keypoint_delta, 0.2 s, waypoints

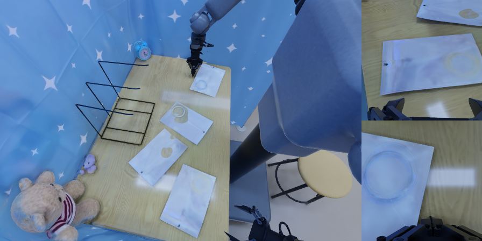R 75 750 753, -4 98 -18, -99 -1 16, 0. L 173 662 -9, -60 71 36, 51 0 86, 89. Camera 764, 0 87 50, 100 0 0

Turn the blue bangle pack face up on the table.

R519500490502500500502500500 L501499501499501500499501500
